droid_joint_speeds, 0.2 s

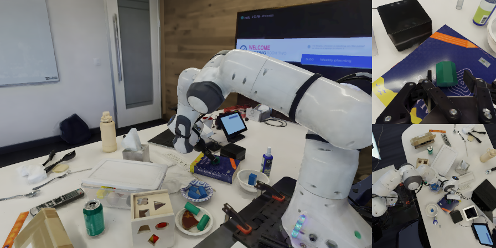R joints 19 73 -37 -88 -7 135 -61, 567 -273 82, -31 -65 -70, -91 42 1, 60. Camera -98 565 661, 69 -64 -34, -67 -74 2

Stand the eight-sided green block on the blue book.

[-0.03, 0.06, 0.01, 0.03, 0.01, 0.05, 0.00, 0.33]
